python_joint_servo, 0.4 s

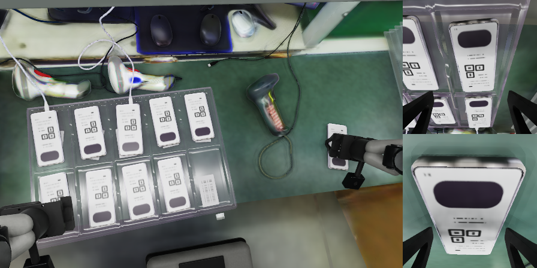R joints -52 45 -66 -56 -82 -35 -14, 504 -389 19, 34 -9 -94, 25 97 -1, 74. L joints -51 69 -60 -85 -90 -48 -9, 433 394 91, 27 0 -96, -2 100 0, 79. Camera 400 165 772, 23 -18 -96, -15 -98 15
right.servo_j([-0.913, 0.792, -1.154, -0.969, -1.438, -0.617, -0.245])
right.gripper.move(0.074)
left.servo_j([-0.899, 1.196, -1.052, -1.483, -1.563, -0.843, -0.157])
left.gripper.move(0.079)

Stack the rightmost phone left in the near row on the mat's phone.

right.servo_j([-0.953, 0.833, -1.178, -1.031, -1.388, -0.638, -0.278])
right.gripper.move(0.076)
